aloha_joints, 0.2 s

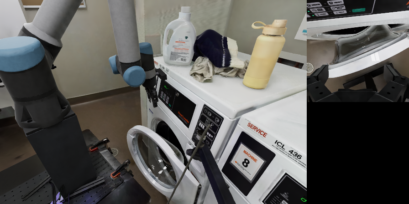R joints -202 -49 135 -184 -90 4, 457 -39 -134, 13 -5 -99, -44 -90 -1, 85. Camera -44 -546 314, 60 60 -53, 71 -71 0
[-3.524, -0.862, 2.363, -3.213, -1.567, 0.071, 1.00]

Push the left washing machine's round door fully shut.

[-3.518, -0.693, 2.412, -3.441, -1.562, 0.035, 1.00]
